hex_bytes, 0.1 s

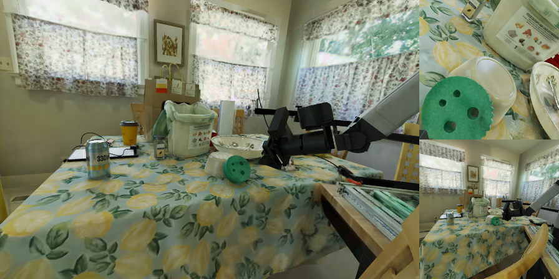R 188 174 548, -66 33 68, 42 -59 69, 36. Camera 276, 1 22 98, 100 -7 0

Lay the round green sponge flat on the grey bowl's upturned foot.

8027FE8038008008007D8
